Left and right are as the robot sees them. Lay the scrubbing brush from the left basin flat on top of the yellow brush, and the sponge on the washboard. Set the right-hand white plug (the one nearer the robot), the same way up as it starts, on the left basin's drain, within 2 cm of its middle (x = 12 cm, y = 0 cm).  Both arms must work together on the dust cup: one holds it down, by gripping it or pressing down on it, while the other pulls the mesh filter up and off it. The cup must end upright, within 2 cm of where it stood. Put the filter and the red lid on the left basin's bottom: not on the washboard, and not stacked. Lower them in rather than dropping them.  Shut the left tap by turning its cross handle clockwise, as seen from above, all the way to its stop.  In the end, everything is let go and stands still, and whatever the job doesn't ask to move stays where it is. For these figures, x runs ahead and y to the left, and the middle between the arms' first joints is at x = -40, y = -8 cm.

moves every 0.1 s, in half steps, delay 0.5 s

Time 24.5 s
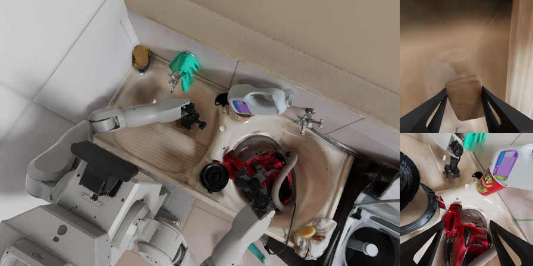C577 R551773273477563574577465553089e503786156 L488849341508597477442485420063e381784325

R465512452509506523500 L498468437493520506500e513470530
R451512462511506524500e417492475 L493470440492518508500
R439512466512506526500e410488475 L492472444493514506500
R435512467511506524500 L489478439493514506500
R437512473511506522500 L485492440493512506500e505476523
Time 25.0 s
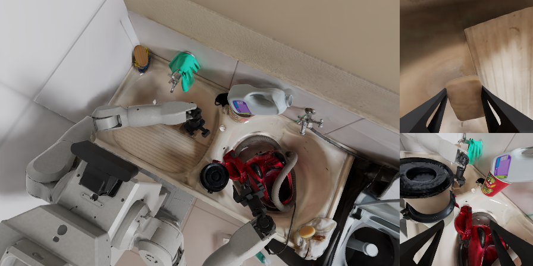C577 R548774257467549581585478548089e488785148 L492837327500596472428481433063e385780328

R442510478511506520500 L485500450493508506500e504472528
R449506482508504517500 L485500477497504505500
R458506487507504515500 L495492495500502500500
R467504491506502511500 L492498490e500480518
R483502496503502505500 L488508490e496478521
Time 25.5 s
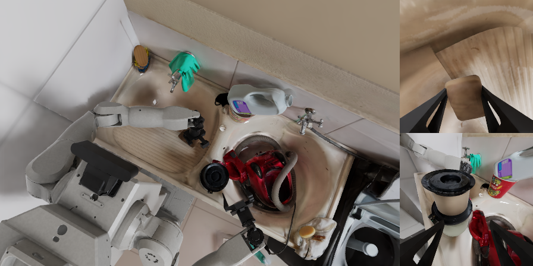C577 R534777248463532587591492541089e466784143 L490832308489593464420471448063e388776332

R494500499 L485508497
L491506506
L488508503
L489510496e497486513
L489512494e498482517
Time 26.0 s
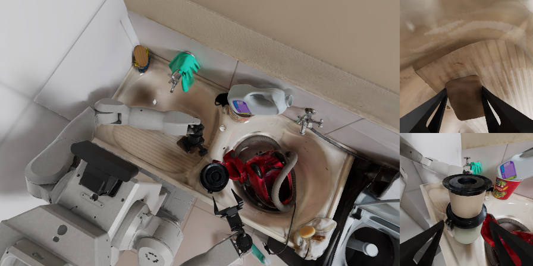C577 R525779245463523590592500538089e452782143 L487833302486592462419468451063e388773335

L487508497
L493504504
L494504501
L494504501
L494504501
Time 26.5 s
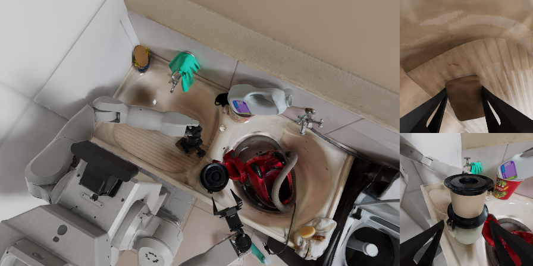C577 R525779244463523590592500538089e451782144 L485835301487592463419469451062e386771337

L496504499
L496504499
L496504499
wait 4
L500500500500502502522
L500500500500502500522
L502498500500500500514
L505498503
L502498502
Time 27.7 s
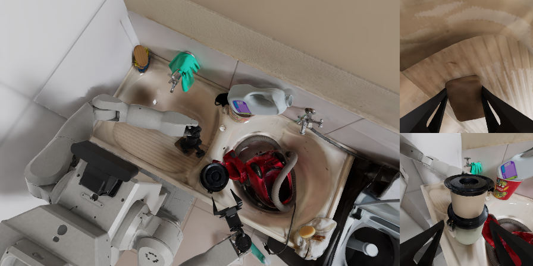C577 R525779245463523590592500538089e451782143 L484835302487592463419469451062e386769339

L502498500
hold
L511468512497500497500
L520440526495498495500
L543426546497492486495
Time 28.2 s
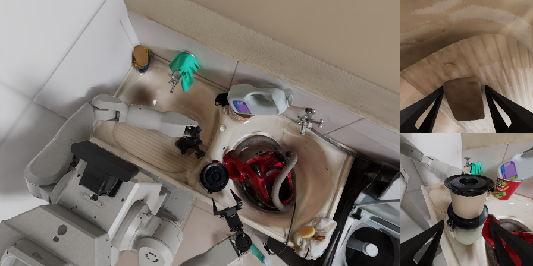C577 R525779245463523590592500538089e451782143 L484836301486592463419468451083e386769339

L562426566504488479495
L558444561505488478490e507468523
L549460547506490482492e508476517
L545466545507492484495
L553468546506488482494
L555472543506488480495
L555474537506488480500
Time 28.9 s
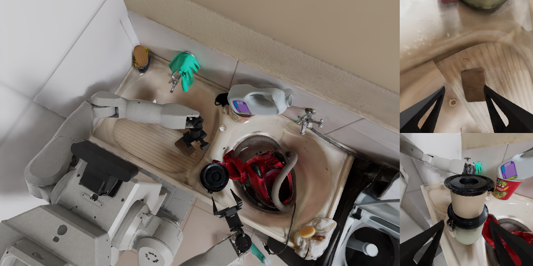C577 R525779245463523590592500538089e451782143 L493822309498592461419476446076e387766342

L560480530504486481500
L561486526504486483500
L554490523503488485500
L535494511502492489500
L530498508500492492500
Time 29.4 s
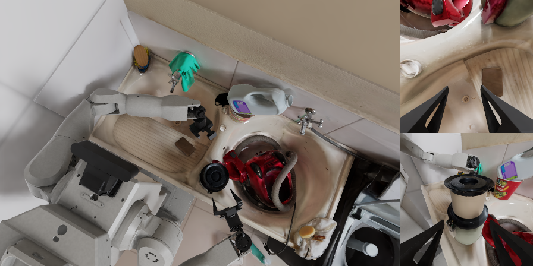C577 R525779245463523590592500538089e451782143 L506813321517593468422492437064e389763343

L528502508500492492500
L530500508502494491500
L524500505501494494500
L521500504501496494500
L517498504501496496500
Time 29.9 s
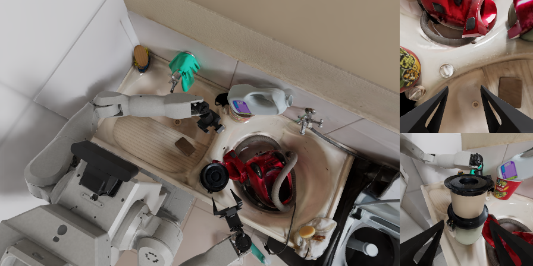C577 R525779245463523590592500538089e451782143 L518810328533591474429505429064e393766340

L515500503501496496500
L517498504501496496500
L517498504501496496500
L511500504
L506500501
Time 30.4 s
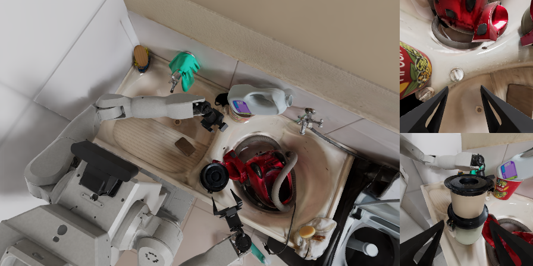C577 R525779245463523590592500538089e451782143 L524810330539589476434509426064e395768338

Le502510491
Le502510491
hold
hold
hold
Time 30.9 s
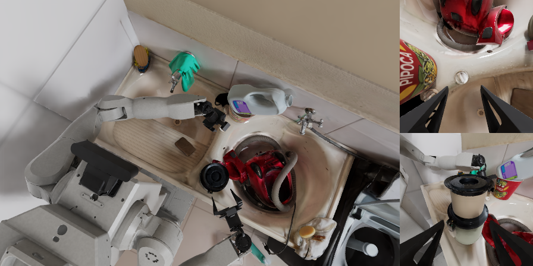C577 R525779245463523590592500538089e451782143 L527810331542588478436511424064e396769337

hold
hold
hold
hold
hold
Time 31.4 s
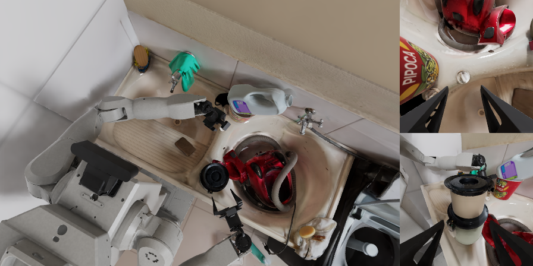C577 R525779245463523590592500538089e451782143 L527809331542588478436512424064e397770336

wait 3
L512518497492492502500
L523536493484484501500
L526548488482482502500
L522548481482484504500
L515538486488490503500
L513528493494494501500
L506514499498496500495
L504500501500498500495
L502498502500500500490
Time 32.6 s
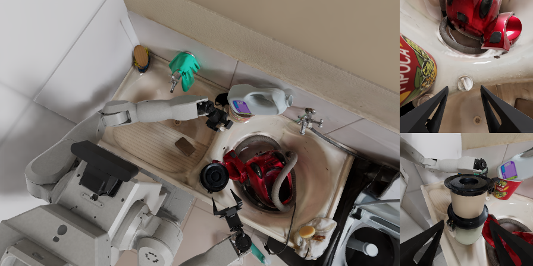C577 R525779245463523590592500538089e451782143 L531817330543586474444503417064e400774331

L501498504500500500490
L500498502500500500490
L500498502500500500490
L500498502500500500490
L500498502500500500490
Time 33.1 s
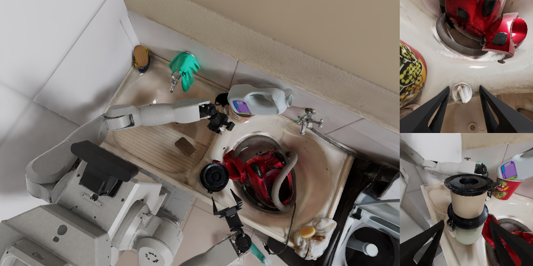C577 R525779245463523590592500538089e451782143 L533821329543586473447500415056e402776327

L500498502500500498490
L500498500500500498490
L500502500500500500495
L500500500500500500495
L479476505500500500495
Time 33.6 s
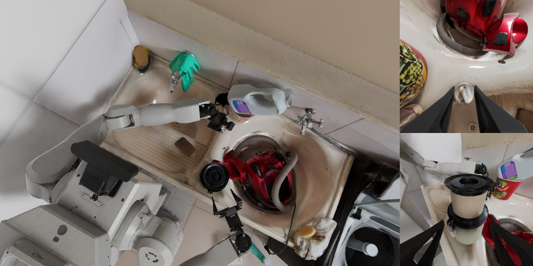C577 R525779245463523590592500538089e451782143 L533821329543586473447500415037e402776327

L457454509500500500505
L436466506504504501500
L426492506509508502500
L428508499507508505500
L435532494508510507500
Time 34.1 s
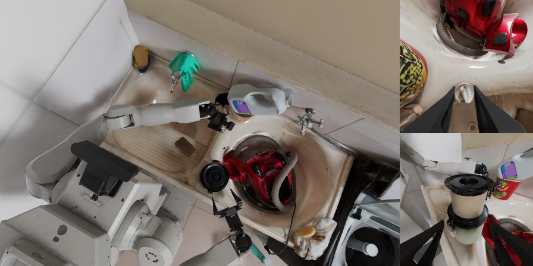C577 R525779245463523590592500538089e451782143 L533821329543586472447500415037e401776328

L440548489508514507500
L442556486507516505500
L459540491505510503500e467514491
L465544499503510503500e476512491
L466558503501514504500
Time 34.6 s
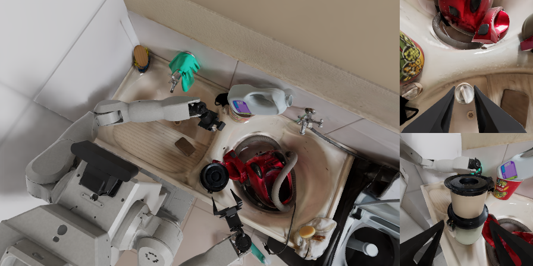C577 R525779245463523590592500538089e451782143 L519815329541587473442503419037e389775333

L462566504501518504500
L471550508501510504500
L473552518500510502500
L473560516500514502500
L469570517500516502500
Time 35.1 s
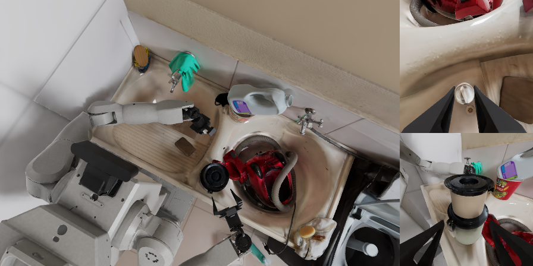C577 R525779245463523590592500538089e451782143 L508826326535590473433504426037e381777333

L475554509499512504500
L473548516498512502500
L470552523498516500500
L463562529498516502500
L470548523499510504500
